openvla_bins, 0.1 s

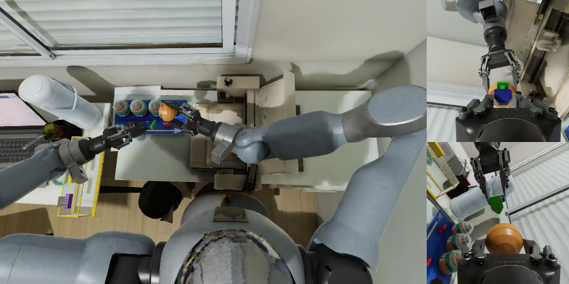R -147 -99 790, -87 -39 29, 3 -64 -77, 64. L -217 -50 767, 90 -40 18, 0 42 91, 31. Camera 1002, -5 -22 -97

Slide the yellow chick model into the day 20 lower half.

128 128 128 128 128 128 57 128 128 128 128 128 128 0
